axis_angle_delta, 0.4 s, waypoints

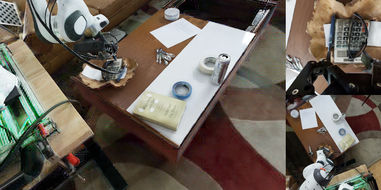R 423 109 131, 22 -5 -97, -60 78 -18, 68. Camera 153 -582 725, 32 52 -79, 77 -63 -10

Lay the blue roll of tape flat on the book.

position: 6.9 -14.6 3.9; rotation: 0.25 0.83 -0.50 7.8; gripper: 4.0
